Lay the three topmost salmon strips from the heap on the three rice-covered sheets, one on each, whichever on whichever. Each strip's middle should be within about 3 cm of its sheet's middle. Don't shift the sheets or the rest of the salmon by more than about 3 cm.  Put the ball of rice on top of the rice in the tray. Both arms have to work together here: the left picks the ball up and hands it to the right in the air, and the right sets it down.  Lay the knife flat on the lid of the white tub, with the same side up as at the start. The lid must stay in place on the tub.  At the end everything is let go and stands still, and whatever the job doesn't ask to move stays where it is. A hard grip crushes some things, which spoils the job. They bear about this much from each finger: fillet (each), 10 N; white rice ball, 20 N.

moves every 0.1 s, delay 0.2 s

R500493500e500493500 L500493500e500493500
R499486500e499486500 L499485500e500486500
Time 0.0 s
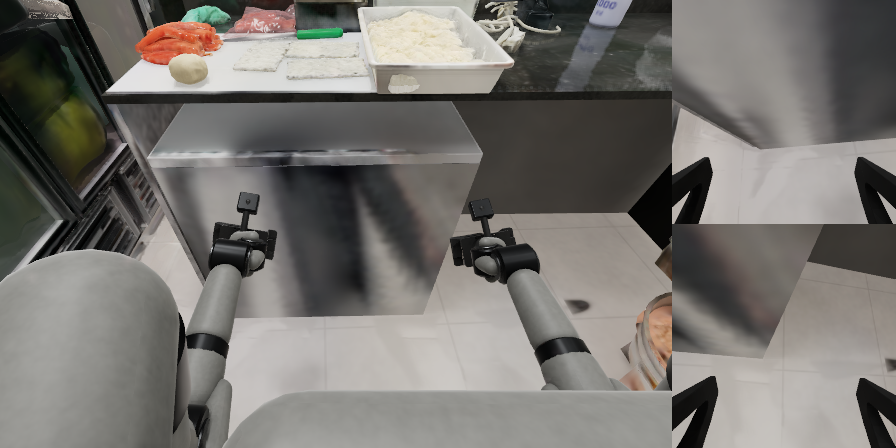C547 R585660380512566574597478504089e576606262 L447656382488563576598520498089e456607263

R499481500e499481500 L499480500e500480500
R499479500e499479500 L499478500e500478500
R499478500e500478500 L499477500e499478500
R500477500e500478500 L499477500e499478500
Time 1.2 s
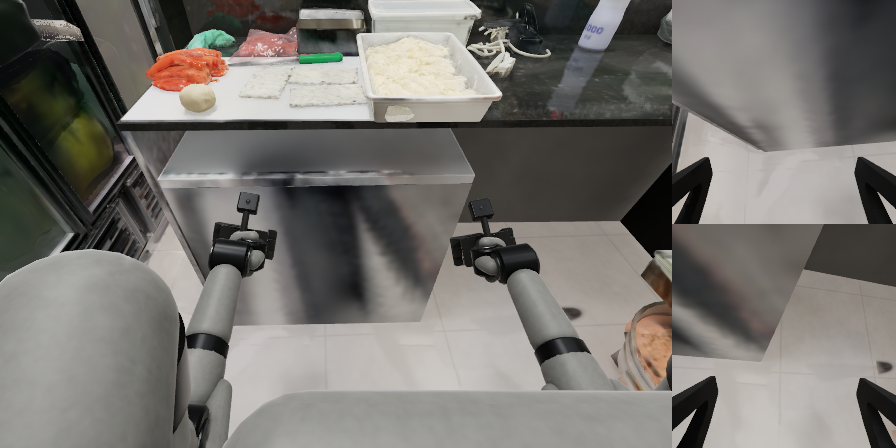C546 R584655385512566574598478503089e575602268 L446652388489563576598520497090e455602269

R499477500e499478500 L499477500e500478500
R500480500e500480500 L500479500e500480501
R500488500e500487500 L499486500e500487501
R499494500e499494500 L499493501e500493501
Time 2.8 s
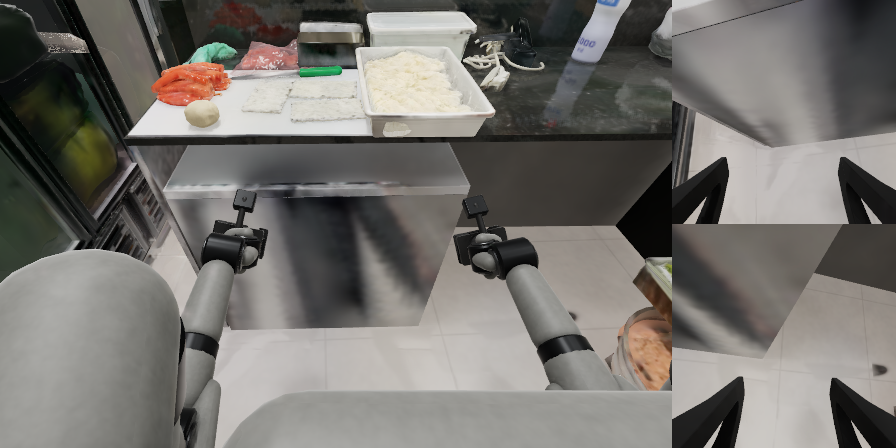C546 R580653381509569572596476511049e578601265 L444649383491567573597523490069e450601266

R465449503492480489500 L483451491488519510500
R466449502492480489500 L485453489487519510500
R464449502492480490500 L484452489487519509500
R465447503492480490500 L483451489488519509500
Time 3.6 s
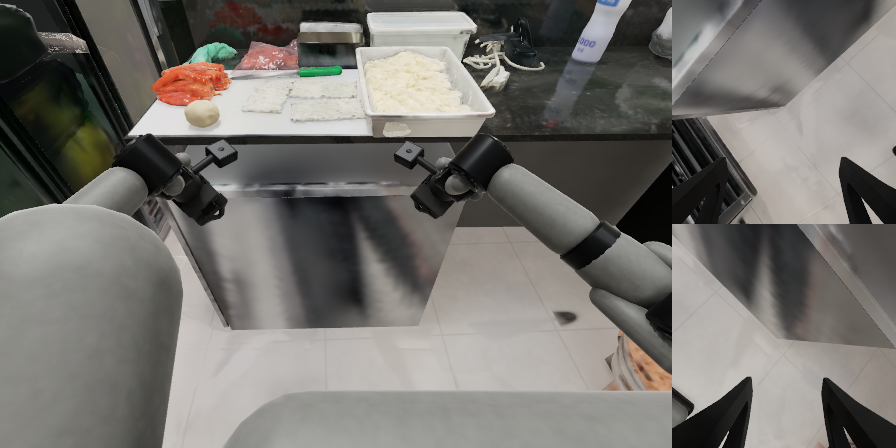C546 R545618380490586550565467569044e591573287 L434615374506589546570529435070e417564270

R464446503492481490500 L479448491489518511500
R459444504493480491500 L480449490489518510500
R456443504493479492500 L481449489489518509500
R457445503493479491500 L481450489489518509500
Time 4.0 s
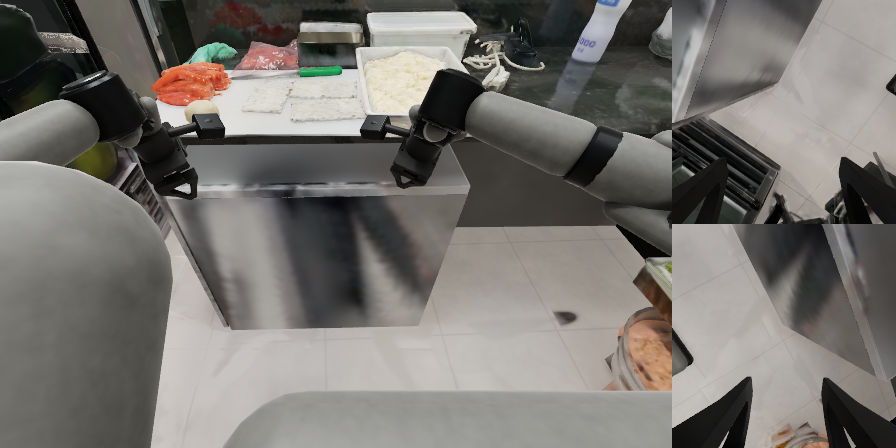C546 R532601379490593534539472588044e586547299 L430596370506596528546522414070e412542270

R458447502493479491500 L481452488488518510500
R458448502493479491500 L483454489488517509500
R459451501493480491500 L484455489489517509500
R468463500495485493500 L488465493492513506500e507476502
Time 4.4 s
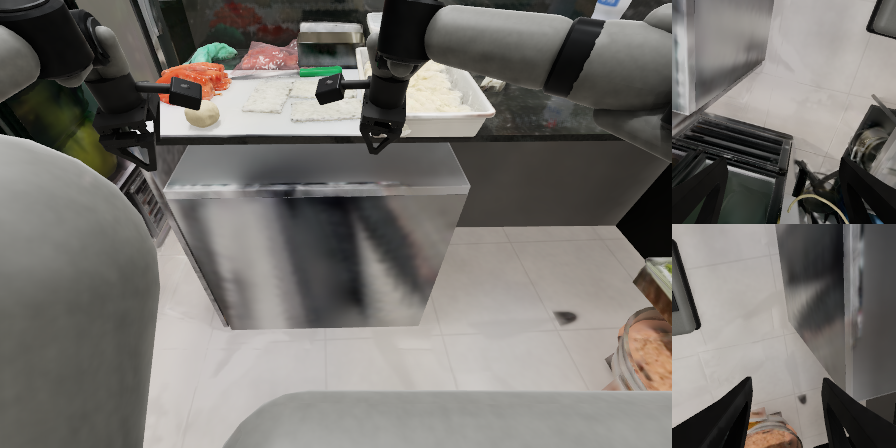C546 R516582380493598519510482598044e572525303 L423578365499599511519511402070e412529270

R476474498496489495500 L494473496494509504500e510471502
R488487499498494497500 L498484498497504502500
R497495501e492492498 L503489501
R502498502e497494498 L504496501
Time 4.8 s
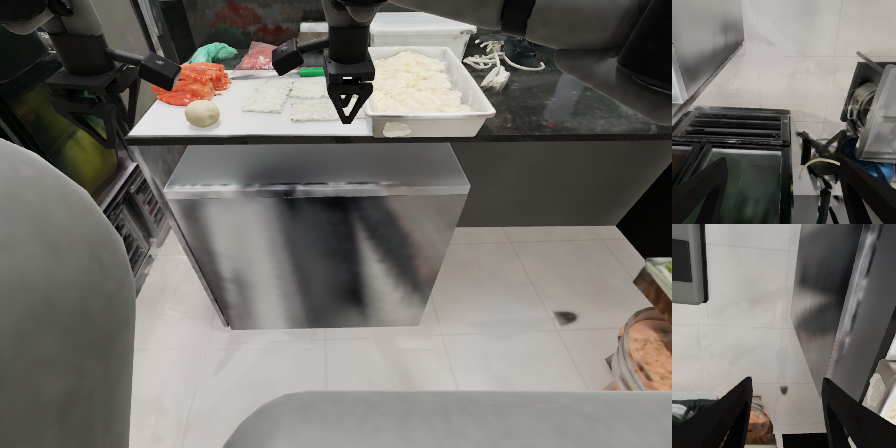C546 R503569379498599510488489599044e558515303 L417567362491600500504500400070e414521270

R502497502 L503500500
R501498501 L503500500
L502500500
hold
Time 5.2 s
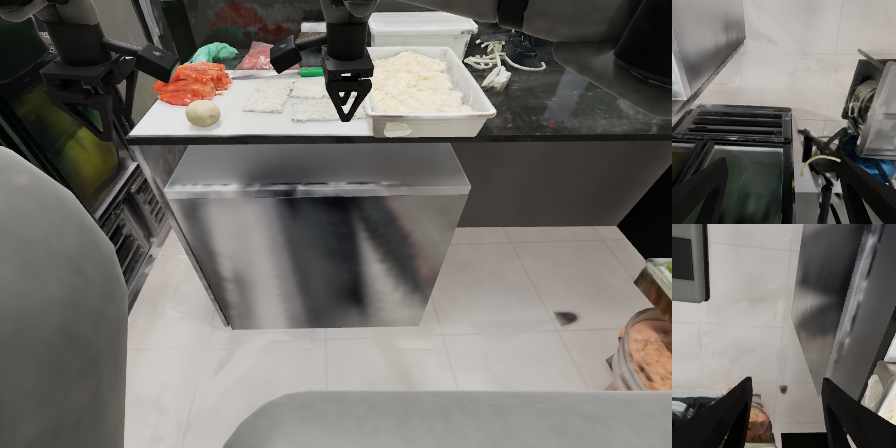C546 R503569379499599510488490599044e557514303 L418565362491600500503501400070e415520270

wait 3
B505500499
B510501500
B515501500
B518502500
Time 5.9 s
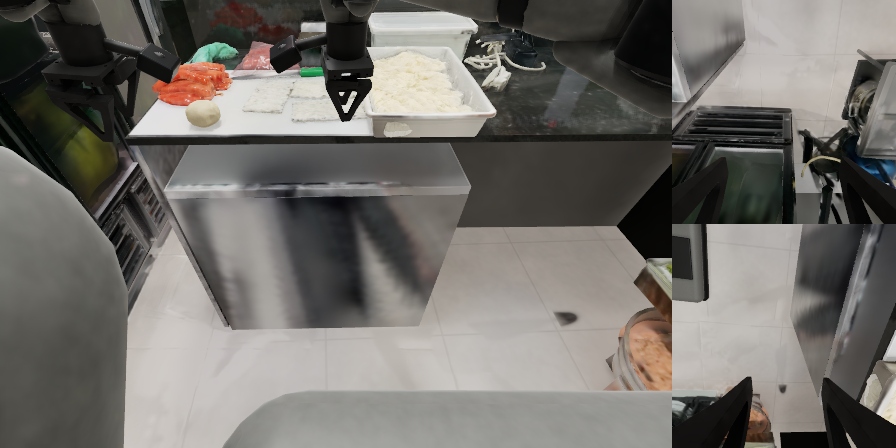C546 R503569380499599510488490599044e557514303 L418565362491600500502500400070e415520271

B519503500
B519503501
B519503501
B519503501
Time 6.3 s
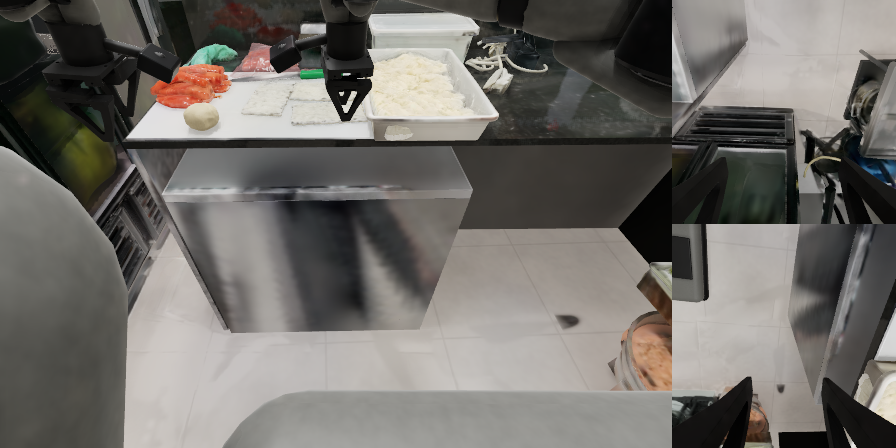C546 R502569383499599510487489599044e555515307 L417566365491600500503500400070e414521273

B519503500
B519503500
B519504500
B519504501
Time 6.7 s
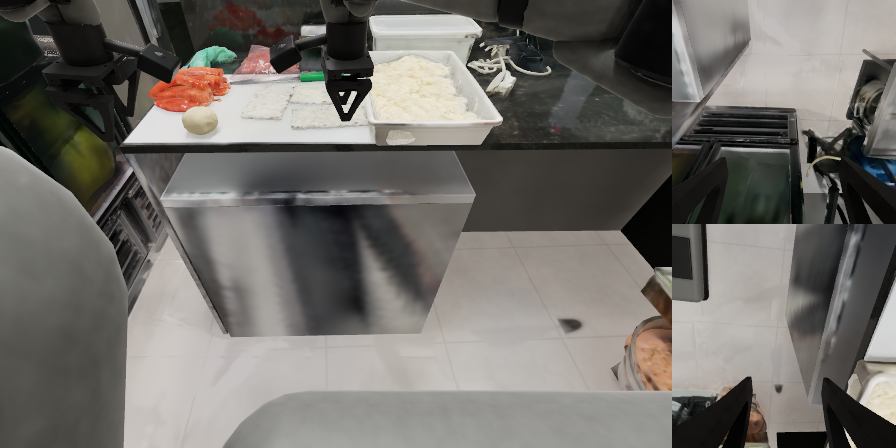C546 R501567383499599510488489599044e554513306 L415564365491600500502500400070e412519273

B519504501
B519503500
B519503500
B519503500
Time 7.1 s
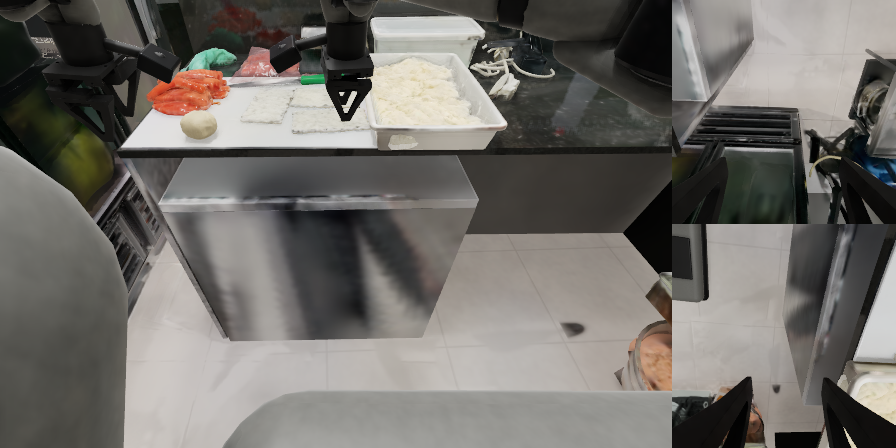C546 R504569382499599510487489599044e557514305 L419565364491600500503500400070e416520272

B519503501
B519503501
B519503500
B519503500
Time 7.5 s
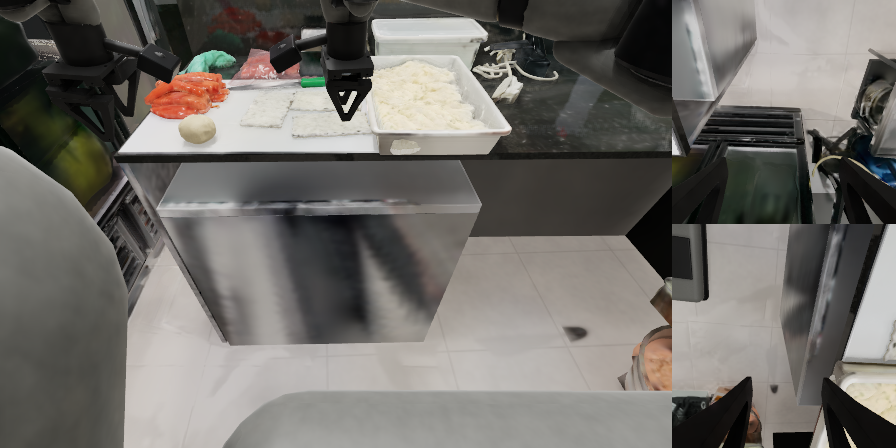C546 R503571376499599510487489599044e557517299 L418568358491600500503500400070e416523266

B519504501
B519504501
B519504500
B519503501
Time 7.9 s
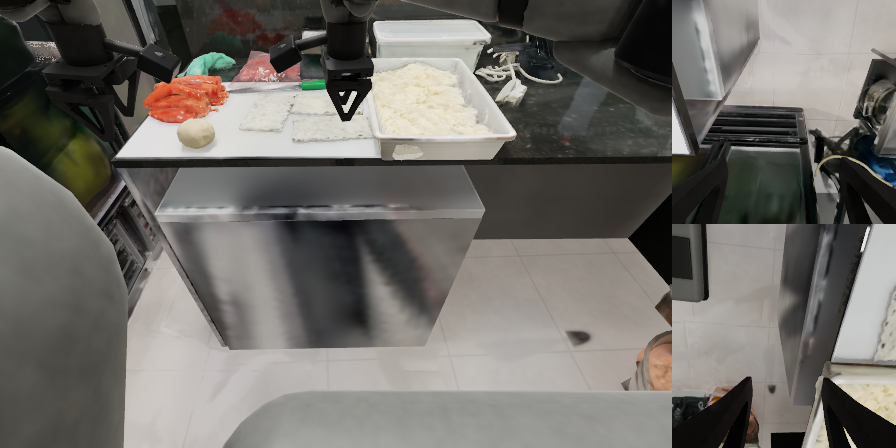C546 R508569381499599510487489599044e562514305 L423565363491600500503500400070e421520271

B519503501
B519503500
B519503501
B519503501
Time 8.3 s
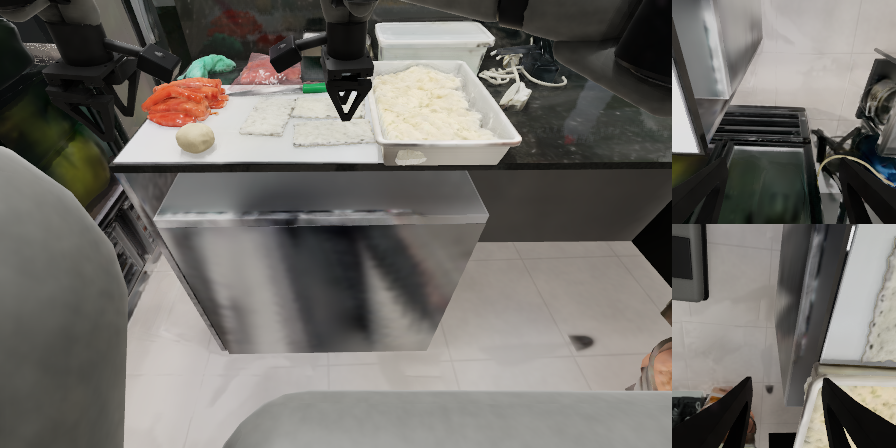C546 R502566383499599510485489598044e557511308 L417562364491600500505500400070e416517272

B519503500
B519503501
B519503501
B519504501
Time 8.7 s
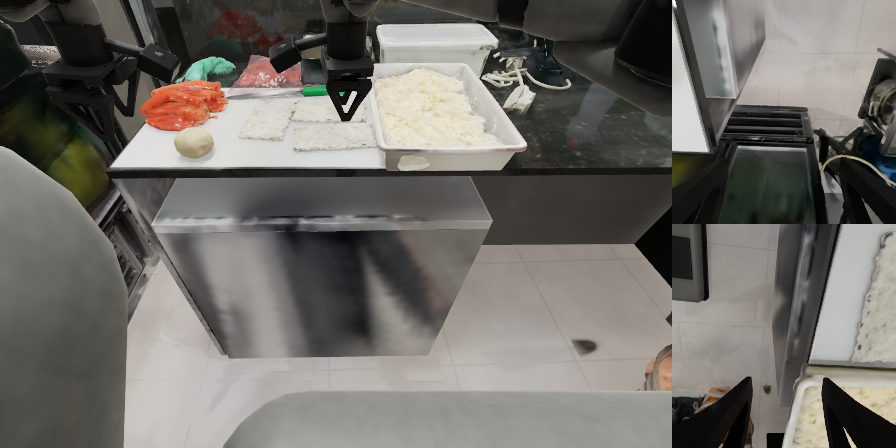C546 R503567382499599510487489599044e557513306 L418564364491600500503500400070e415519272

B519504501
B519504500
B519503500
B519503501
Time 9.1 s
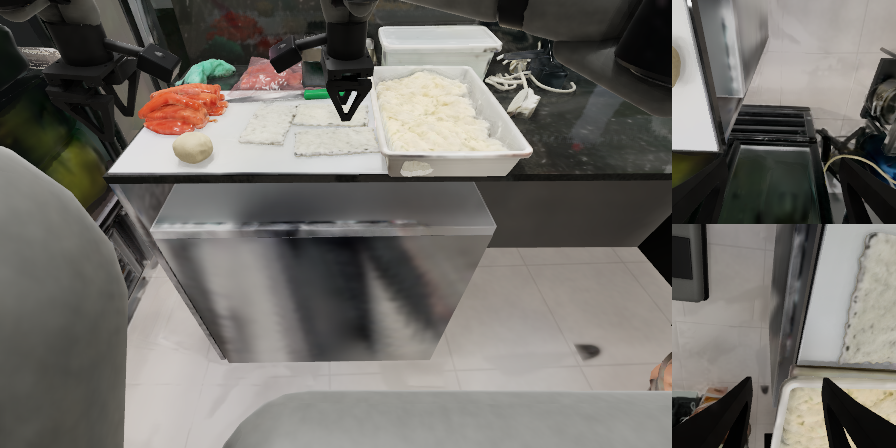C547 R500572383499599510487489599044e554518307 L415569366491600500503500400070e412524274

B519503501
B519503501
B519503500
B519503500
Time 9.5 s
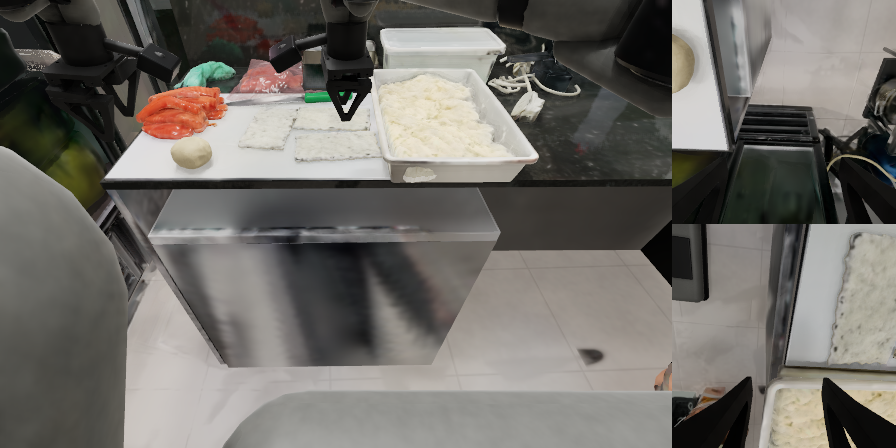C546 R506568380499599510486490598044e560513304 L421564361491600500504500400070e419519269

B519503501
B519504501
B519504501
B519504501
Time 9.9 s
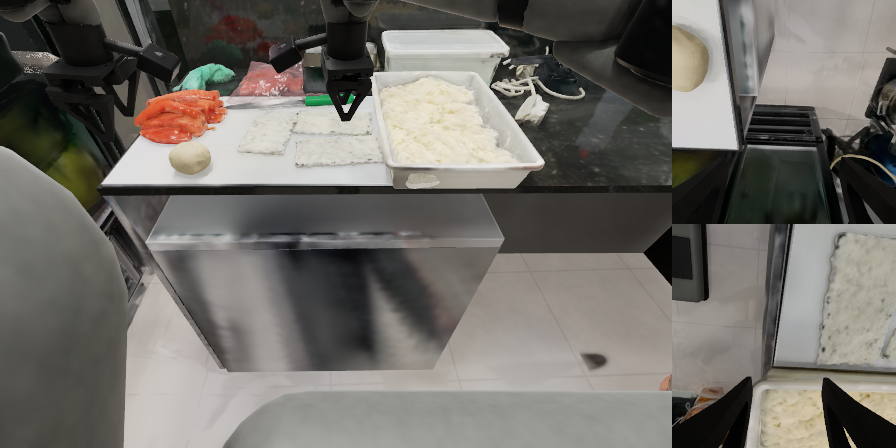C546 R503569380499599510488489599044e557514304 L418565363491600500502500400070e415520271

B519503500
B519503500
B519503501
B519503501
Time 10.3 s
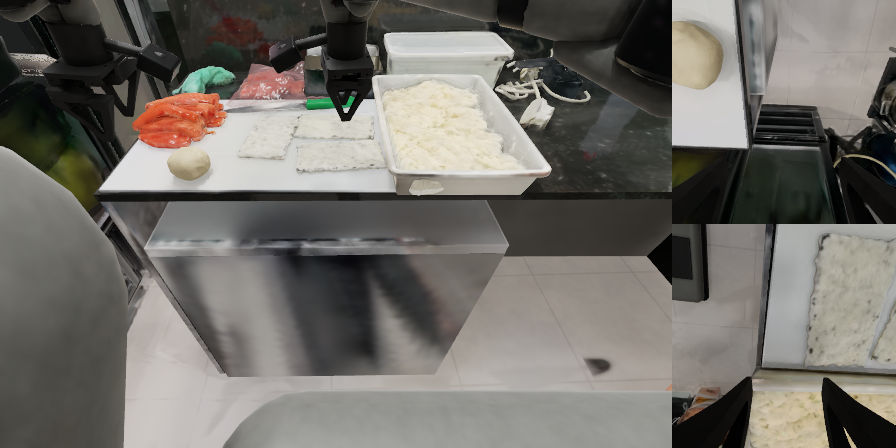C546 R503566383499599510487490599044e556511306 L418563365491600500503500400070e415517273

B519503501
B519503500
B519503500
B519503501
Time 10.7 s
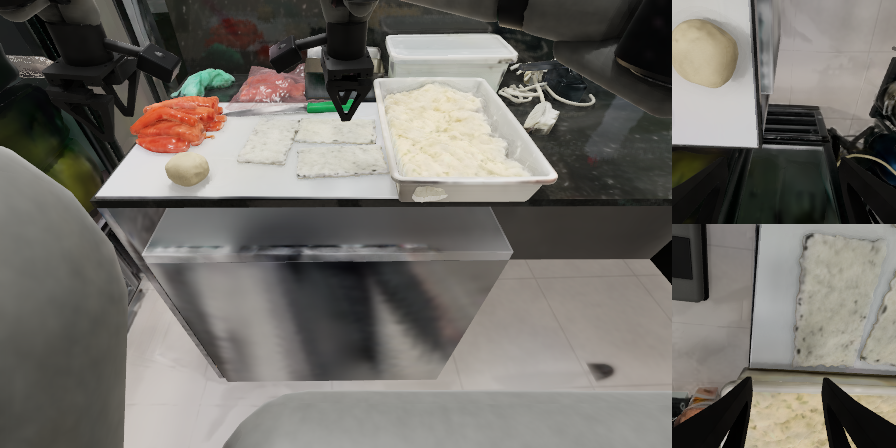C547 R506568378499599510486490598044e560513302 L421564360491600500504500400070e419519268

B519504501
B519504500
B520504500
B520503501
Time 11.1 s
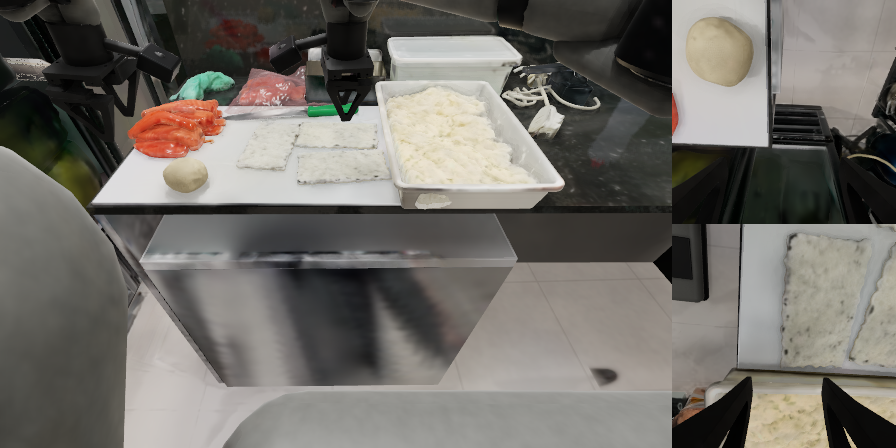C546 R505570381499599510487490599044e559516305 L420567363491600500503500400070e418522271

B520503501
B519503500
B519503500
B519503501
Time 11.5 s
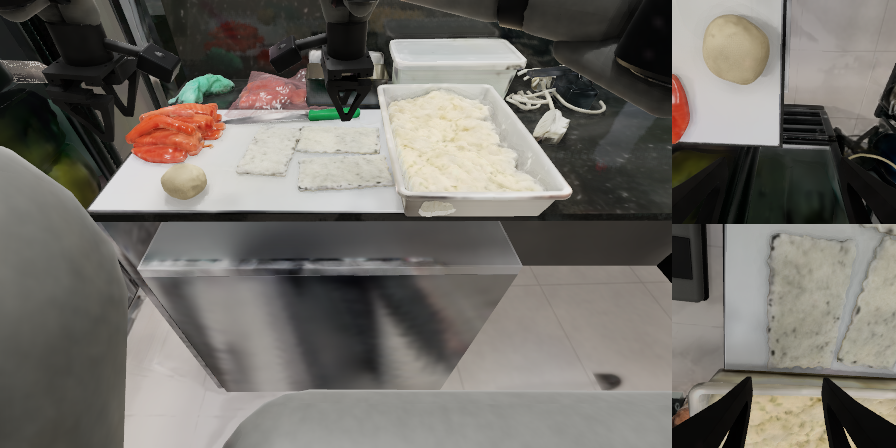C547 R502570380499599510487490599044e556515304 L417566362491600500503500400070e415521270

B519503501
B519503501
B519504501
B519504500
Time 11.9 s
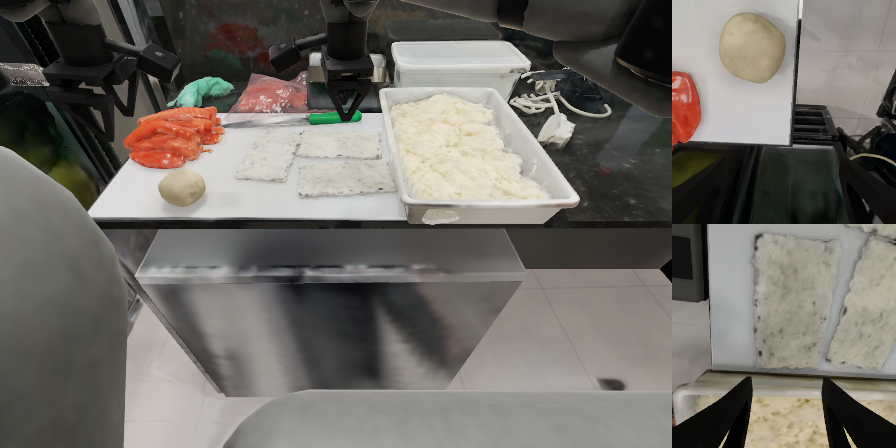C546 R503570381499599510487490599044e557515305 L418566363491600500503500400070e416521271

B519504500
B519503501
B519503501
B519503501
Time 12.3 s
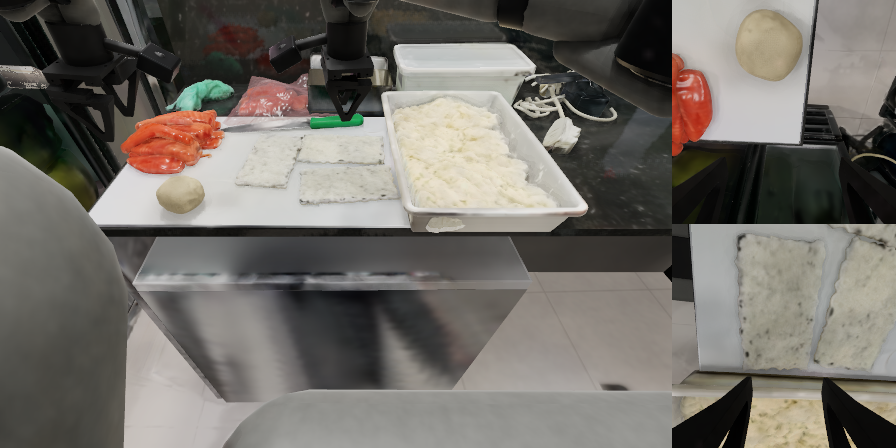C546 R501568379499599510487490599044e555514303 L416565362491600500503500400070e413520270

B519503501
B519503500
B519503500
B519503501
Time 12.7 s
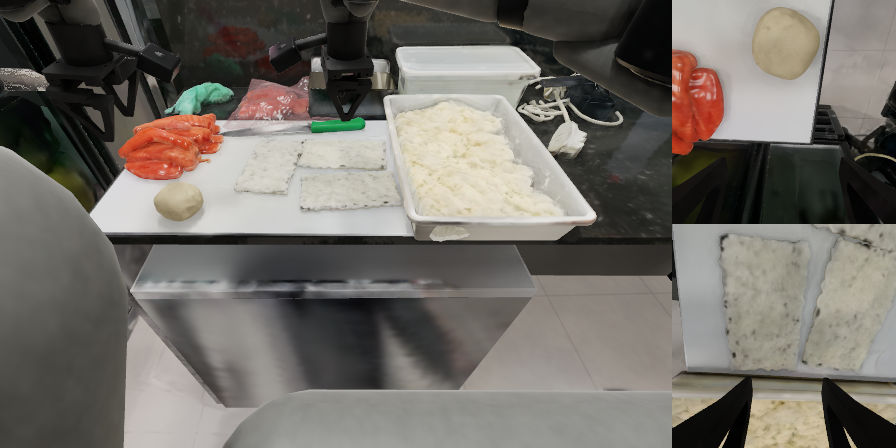C546 R506569379499599510486490599044e561515303 L421566361491600500504500400070e419521269

B519503501
B519503500
B519504500
B519504501
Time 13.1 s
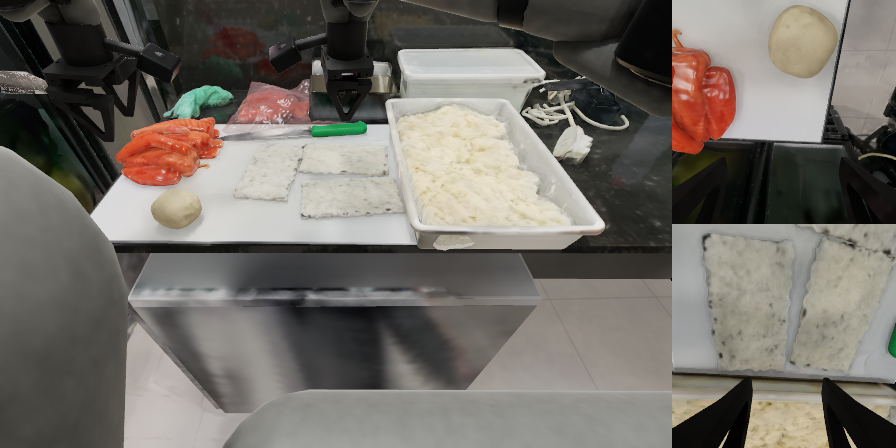C545 R502567384499599510486490599044e556512308 L417563366491600500504500400070e415518274

B519504501
B519503501
B519503501
B519503500
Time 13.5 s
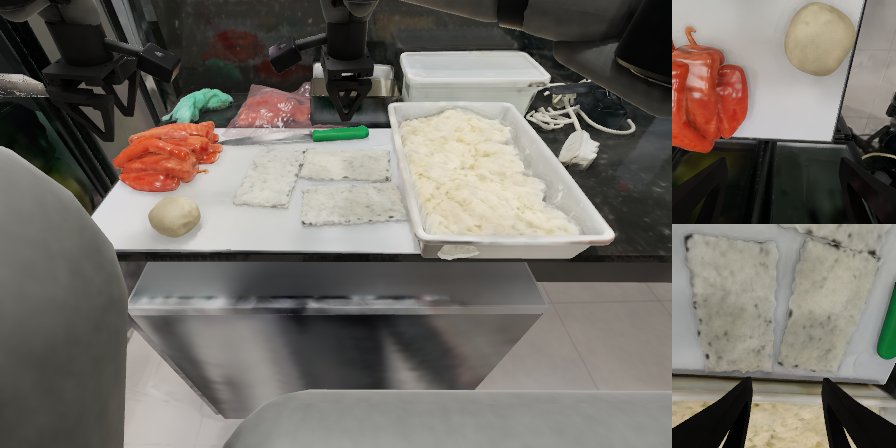C546 R503568382499599510487490599044e557513305 L418564364491600500503500400070e415519272

B519503500
B519503501
B519503501
B519503501
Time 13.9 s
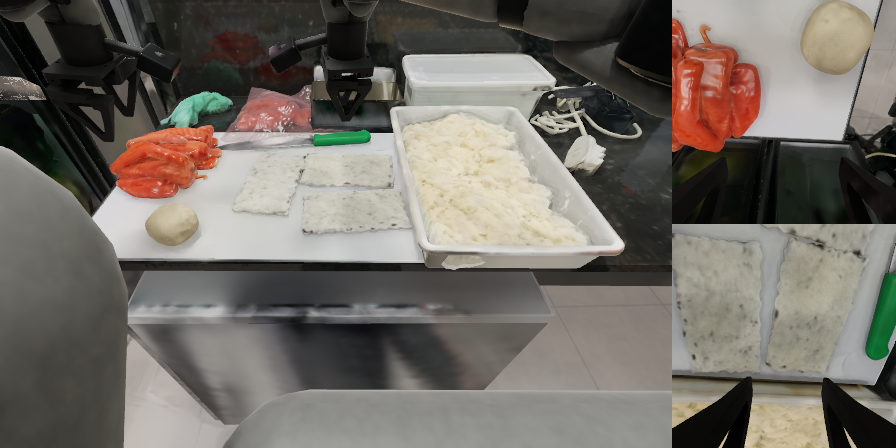C546 R507565384499599510487490599044e561510308 L422561366491600500503500400070e419516274

B519504500
B519504500
B519504501
B519503501
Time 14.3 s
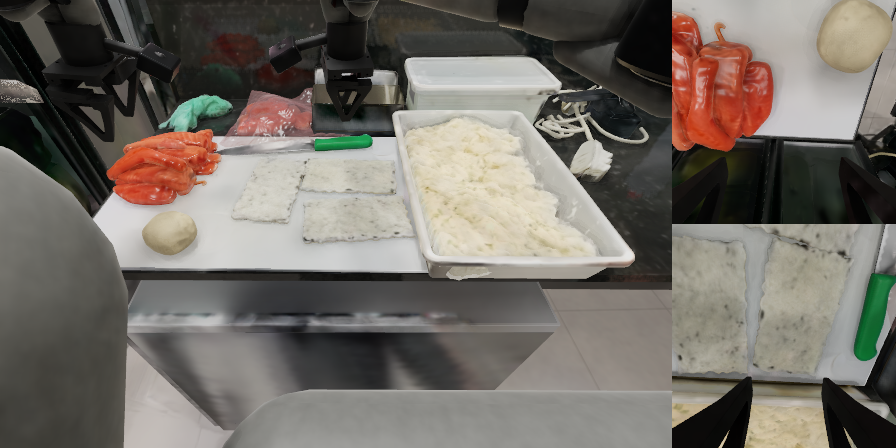C546 R502568381499599510487490599044e555513305 L416565363491600500503500400070e414520271

B519503500
B519503500
B519503501
B519503501
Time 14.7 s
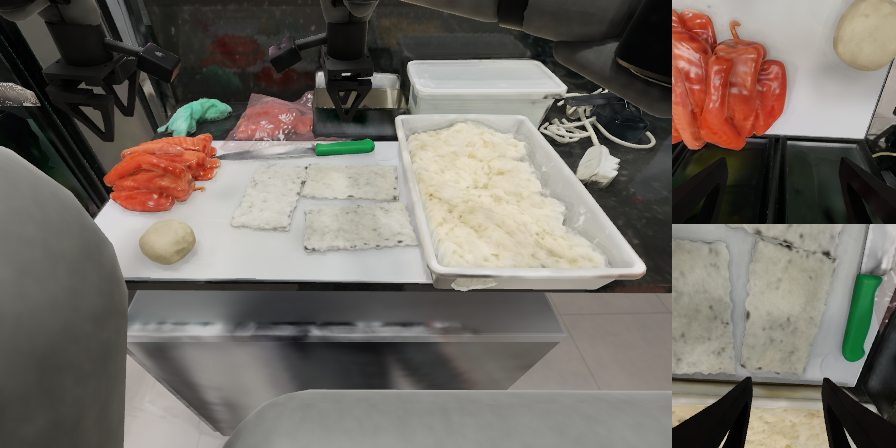C546 R504570380499599510487490599044e557515304 L419567363491600500503500400070e416522271

B519503501
B519503500
B519503500
B519504501
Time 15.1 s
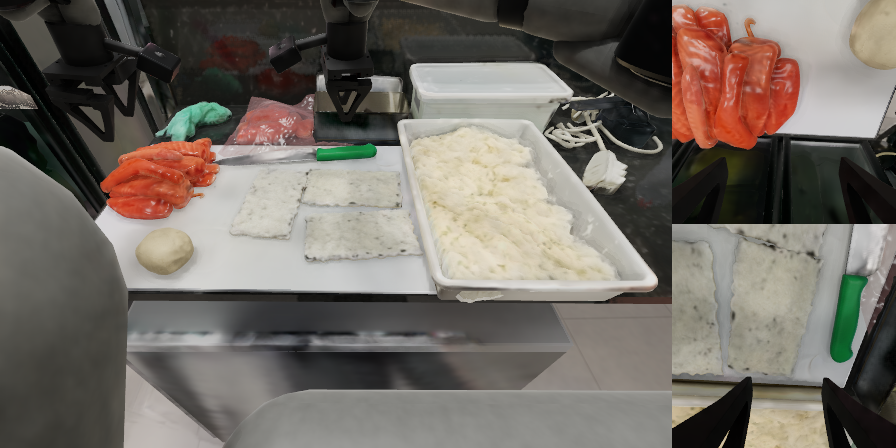C546 R503568381499599510487490599044e557514305 L418565363491600500503500400070e415520271

B519504501
B519504500
B519503500
B519503501
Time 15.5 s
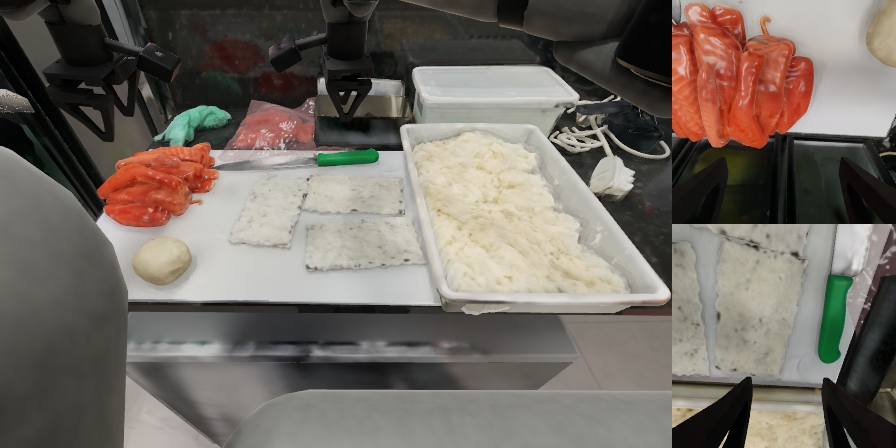C547 R503571381499599510488490599044e556516304 L418567364491600500502500400070e414522272

B519503501
B519503501
B520503501
B520503501
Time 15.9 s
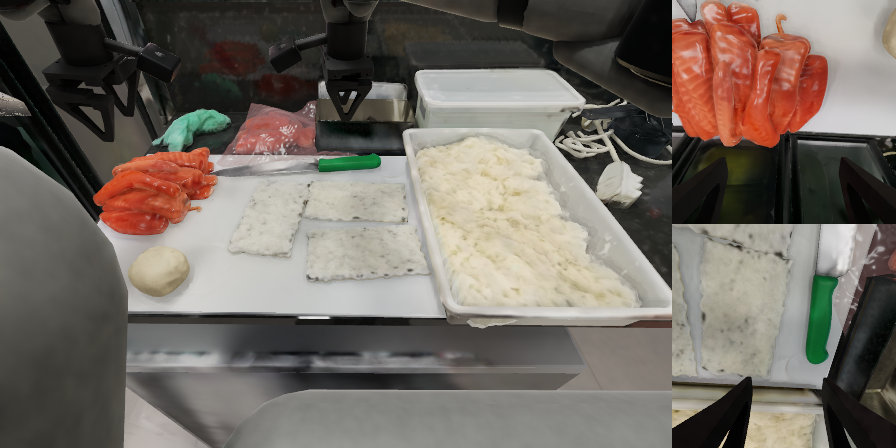C546 R504570382499599510487490599044e557515305 L419566364491600500503500400070e416521272

B515503500
B509502500
hold
hold
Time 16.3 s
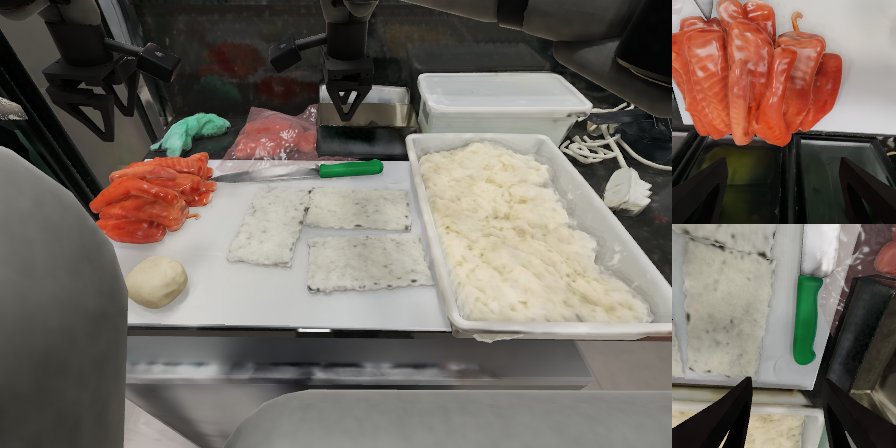C546 R504571381499599510487490599044e558516305 L419568364491600500503500400070e417522271

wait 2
R497513505501500500500 L493511501500501499489
R494526510502501500500 L485523502500501499489
R490547515504501500500 L475541502500501498493
R486561517504500501500 L469552501500501497500e499511503
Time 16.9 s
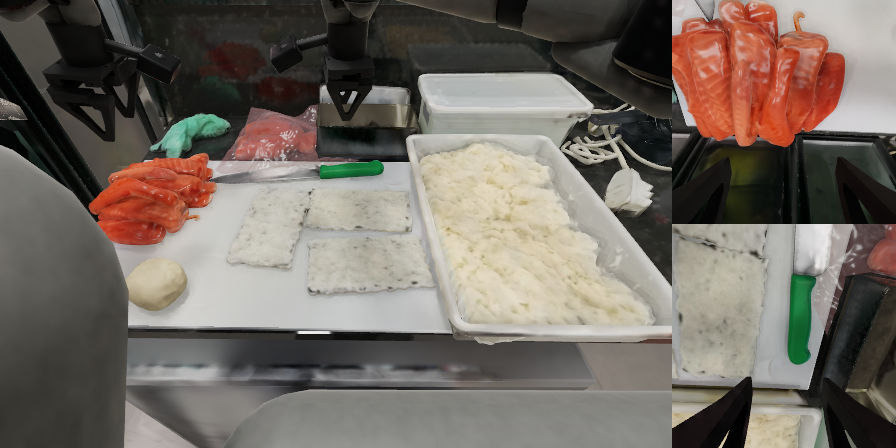C546 R505573383499599512488488599044e557518305 L419569364491600500501500400062e416523271

R489558513 L475550500e500510504
R492548509501500500500 L486541500
R494536507 L500530504
R493528505 L500530502
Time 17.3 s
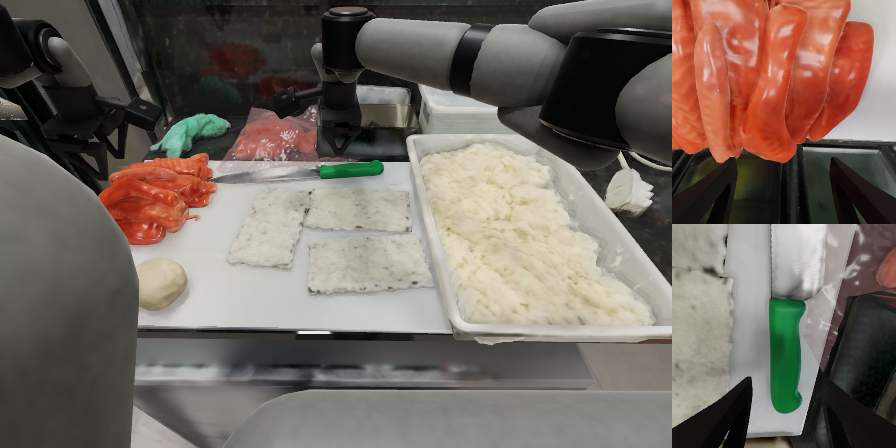C546 R502595389499599516490484598044e552529308 L407588363494600499502499400058e416527272

R496515503 L498520500
R499506500 L498512498
R498499501 L500502501
R498498501 L499501501
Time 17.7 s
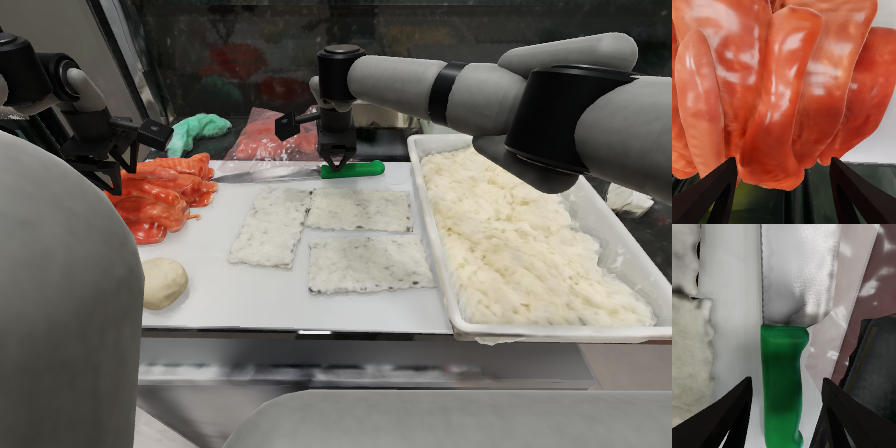C546 R501604391499599517489483598044e548535309 L408596364495600500501500400058e416531273

R498497501
R499497501
R499498501
hold
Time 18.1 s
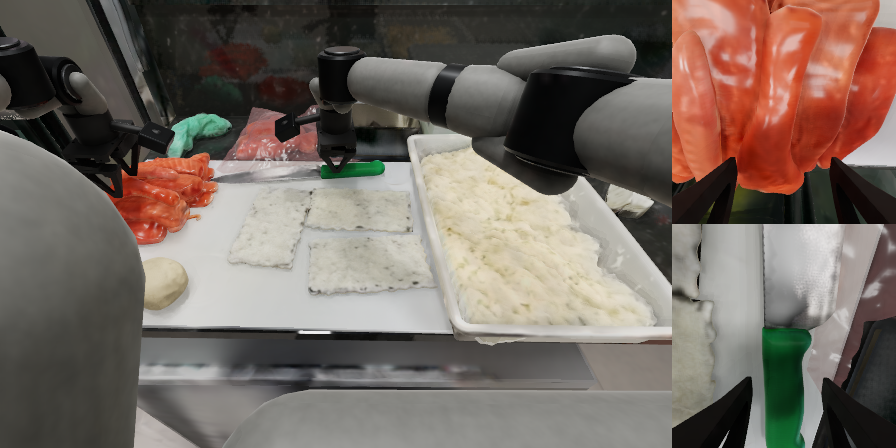C546 R501604391499599517489483598044e548535309 L408597364495600500501500400058e416531273

hold
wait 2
R498504501 L500502502
R496509502 L500505505
R495513501 L501508505
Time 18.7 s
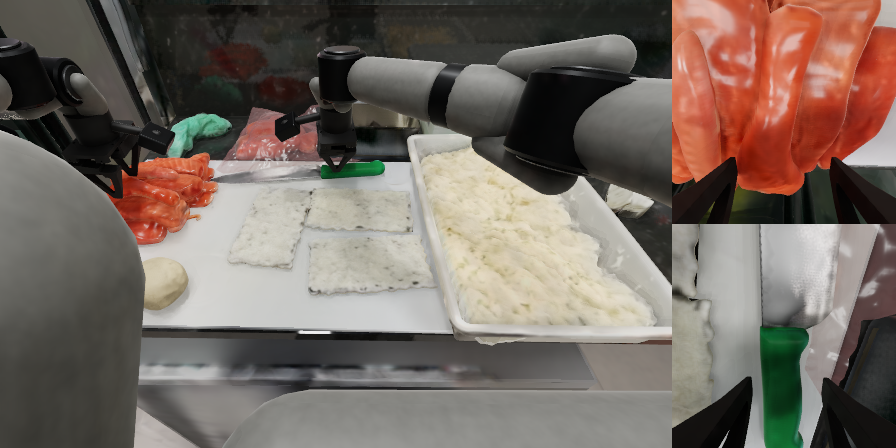C546 R501604391499598518489482598044e547536309 L408597364495600500500500400058e416532274

R498517500 L501510503
R500512500499499501495 L500508501500500499495
R501507500499499501495 L499507499500499499495
R501503500499500500495 L500502500500500500495
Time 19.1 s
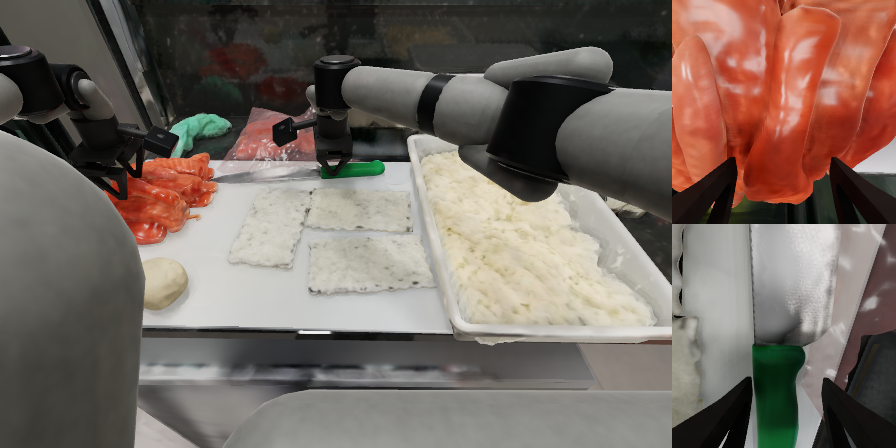C546 R499608392499598518489482598043e545537309 L408600366494600500500500400057e417533275

R500501499500500500495 L500500500500500500495e502496501
R501502499499500500495 L500500500500500500495
R500501499499500500495 L501500499499499500495
R500502498499500500495 L501498500500499499495
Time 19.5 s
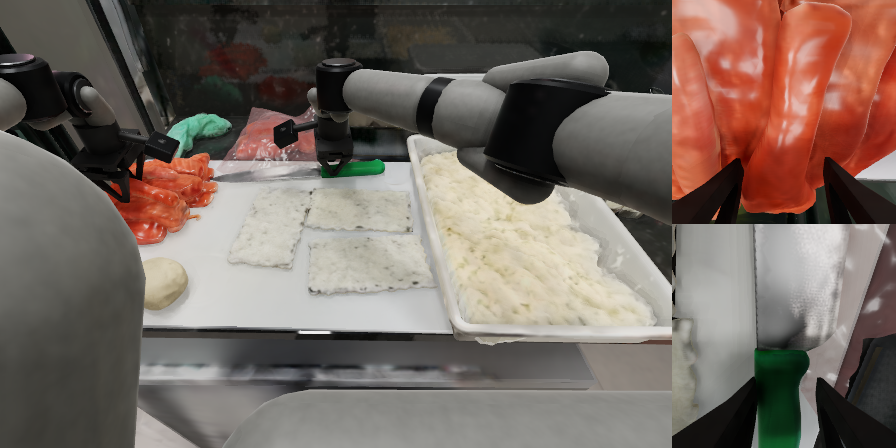C546 R499609393498598518488482598035e544538309 L408602366494600500500500400049e417534275

R501501499500500500495
R501501499500500500495 L501499500
R499500498499500500495 L501498499
R499500498499500500495
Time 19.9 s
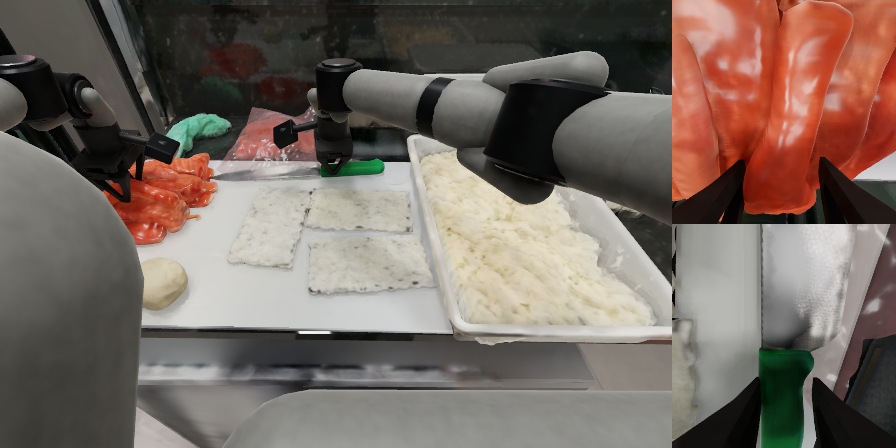C546 R499609393498598518488482598031e544538309 L408602366494600500500500400044e417533276

R500500500500501500508
R507498500 L500495500
R513497501 L500492500
R515495501 L499478501
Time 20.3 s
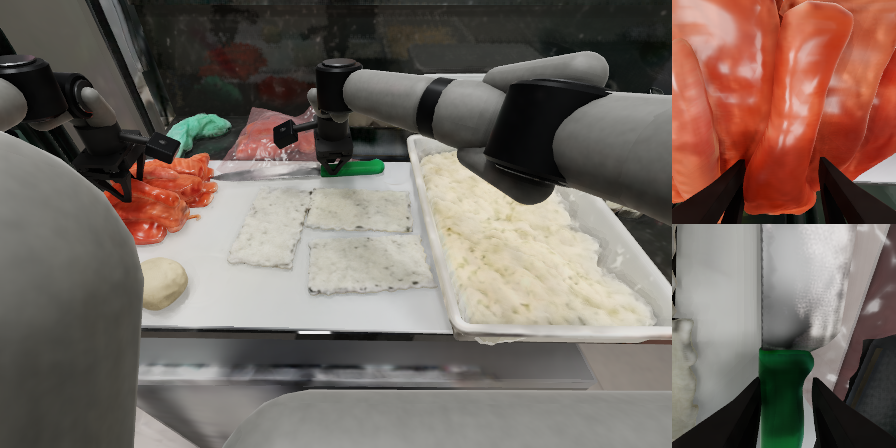C546 R499609392498598518488482598031e545538309 L408602366495600500500500400044e417533276

R518493503 L498465501
R516493503 L498463501
R509484500 L498475502
R503477498 L499490500
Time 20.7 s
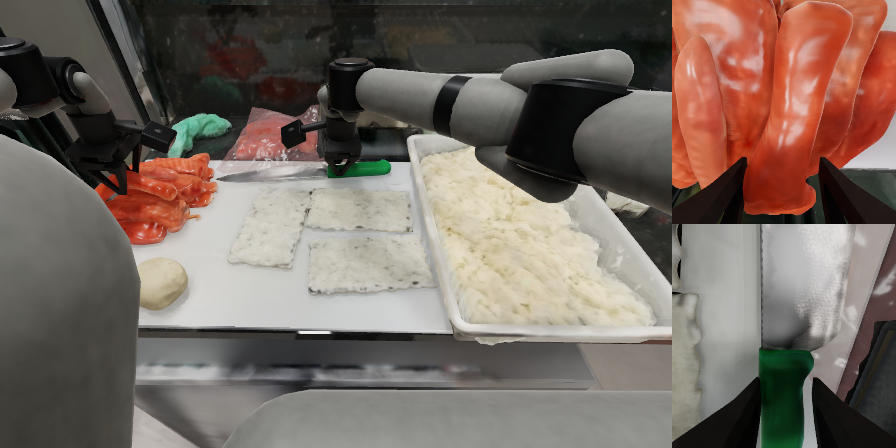C546 R503609392497599517488483598031e550537309 L408595366496600499501499400044e417531275

R500473498 L499497499e503492501
R500476499 L499498499e503491501
R500482499 L498496501
R503485500 L502494504
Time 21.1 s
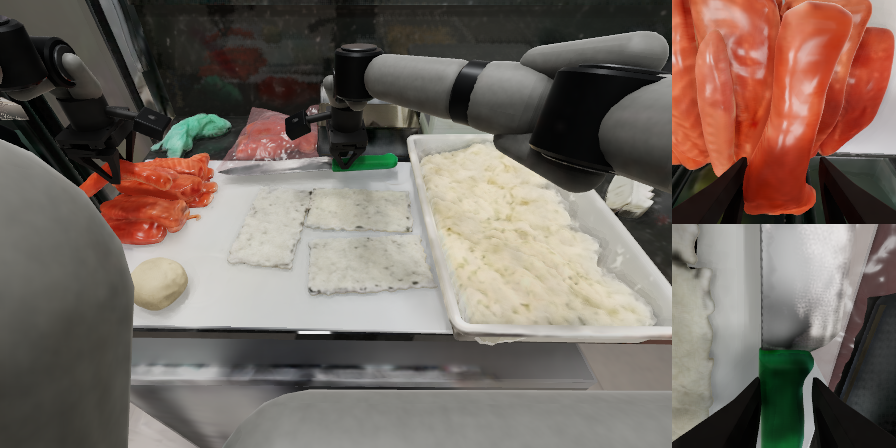C546 R505603390497599517489483598031e553535309 L408592365495600499501499400044e417528275

R503487500 L502498502
R501487500
R500486500
R500486500
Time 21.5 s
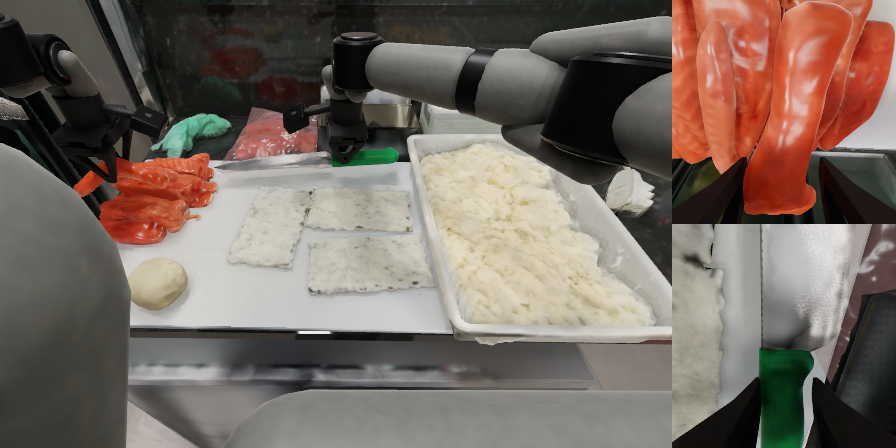C546 R505599389498599517489483598031e555532309 L407590366495600500501500400044e418527275

R501488500
R502492501 Le503493501
R501494501 Le503493501
R501494502 L500497501
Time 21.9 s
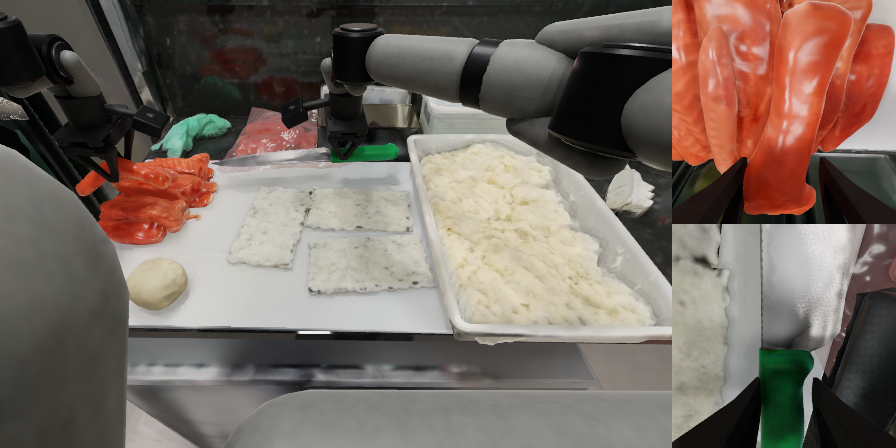C546 R504597389498599517489483598031e555531309 L408591365495600500501500400044e418527275

R501494502 L501496501
R501494502 L499500499
R501495501 L500501498
R501497501
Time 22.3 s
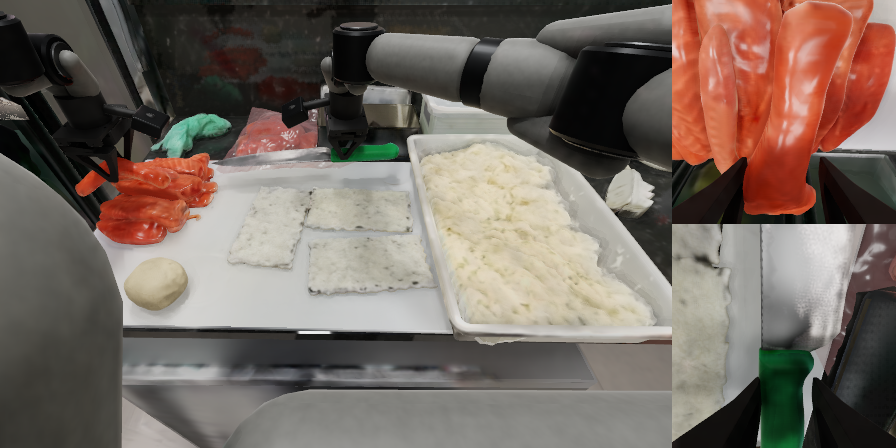C546 R505596389498599517489483598031e555531309 L408591366495600500501500400044e419526275

hold
hold
hold
hold
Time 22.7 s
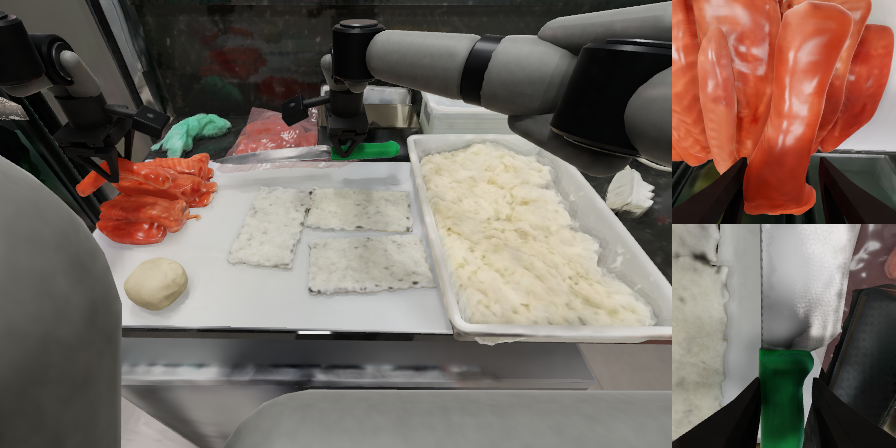C546 R505596389498598518489482598031e556530308 L408591366495600500501500400044e419525275

hold
R503486499 L512500496
R507472497 L525501493
R516450497 L545500487
R523437498 L554498484
R541442507504502500500 L561498481500499501500
R555453514508503501500 L562498481
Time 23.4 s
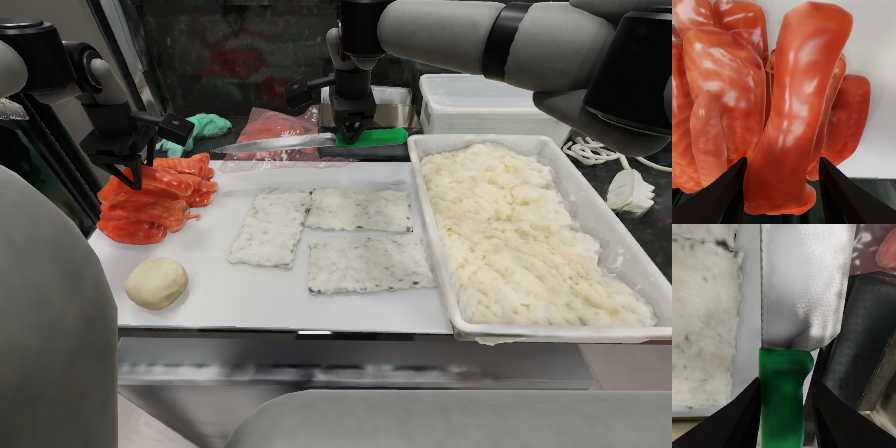C546 R508584387499599516488484598031e560524307 L421592362495600499500499400044e418523273

R567477519509504501500 L563499481501499500500
R572492524510504500500 L565498482
R572500525510504500500 L568499482500499500500
R570502523509504501500 L569500482
